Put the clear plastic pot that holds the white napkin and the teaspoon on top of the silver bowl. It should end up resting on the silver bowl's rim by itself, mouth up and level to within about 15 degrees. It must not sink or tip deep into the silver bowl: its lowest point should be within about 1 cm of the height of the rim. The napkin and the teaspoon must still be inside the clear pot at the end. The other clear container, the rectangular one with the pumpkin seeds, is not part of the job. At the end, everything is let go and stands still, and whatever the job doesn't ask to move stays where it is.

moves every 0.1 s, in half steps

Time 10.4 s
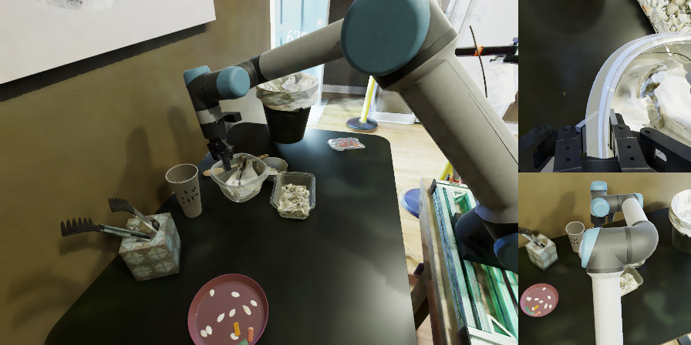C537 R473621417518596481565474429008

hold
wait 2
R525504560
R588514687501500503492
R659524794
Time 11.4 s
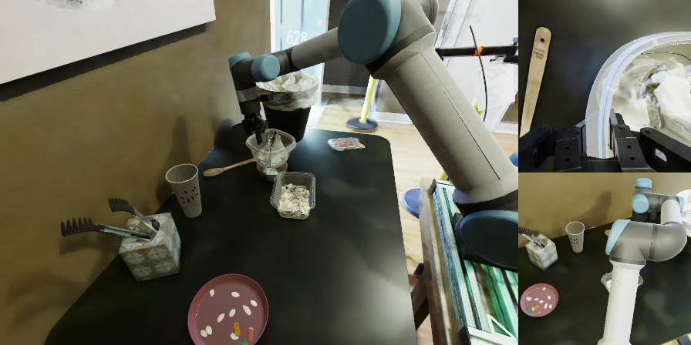C537 R498623462516597481566475429008

R500508500
R500508500
R500508500
R500508500
R500506500
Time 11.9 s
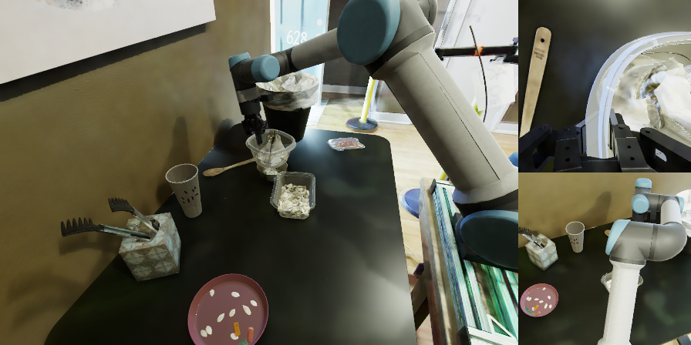C537 R498624462517597481566475429008

R501504498
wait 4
R500506500
R500510500
R500512500
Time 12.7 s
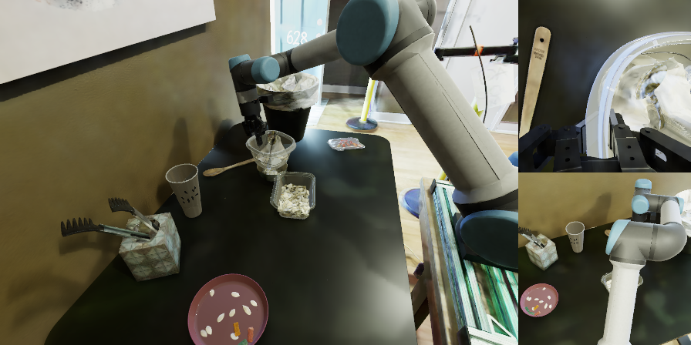C537 R498625462517597481566475429008

R500510500
R501510498
R501510498
R501508498
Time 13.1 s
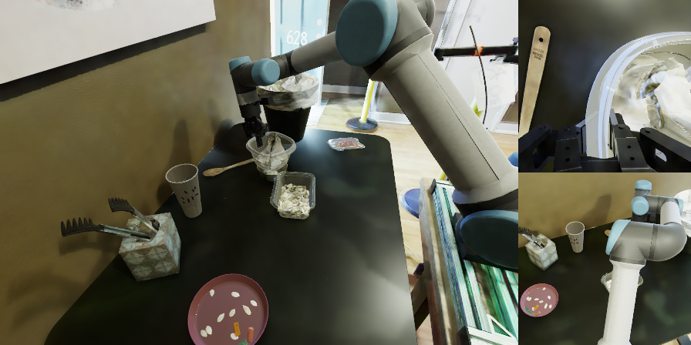C537 R498627462517597481566475429008

R500508500
R500508500
R500508500
R501506498
